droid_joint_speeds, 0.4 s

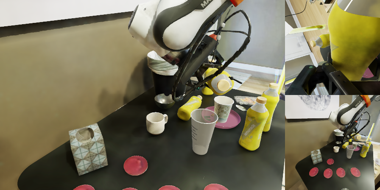R joints 34 16 -18 -115 -25 86 62, 419 -12 315, -48 -62 -61, 41 46 -79, 60. Camera 219 573 564, 61 -65 -46, -75 -66 -5

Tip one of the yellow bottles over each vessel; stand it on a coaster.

[-0.01, 0.10, 0.07, 0.08, 0.30, -0.25, -0.22, 0.76]
